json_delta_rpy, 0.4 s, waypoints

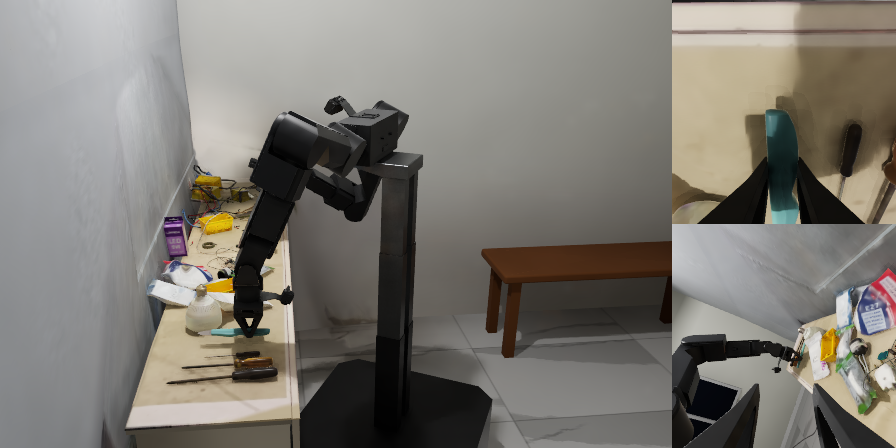R 426 89 229, 1 100 1, 41 0 -91, 41. L 175 609 34, 3 -1 -100, -48 88 -2, 21. Base. Camera -533 1742 787, 37 -86 -34, -92 -39 0

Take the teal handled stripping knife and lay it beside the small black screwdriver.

{"right": {"rotation": {"roll": -0.1, "pitch": 0.1, "yaw": 0.0}, "grip": 0.42}, "left": {"position": {"x": -0.6, "y": 3.8, "z": -17.4}, "rotation": {"roll": 0.2, "pitch": 0.4, "yaw": 0.1}, "grip": 0.00}}
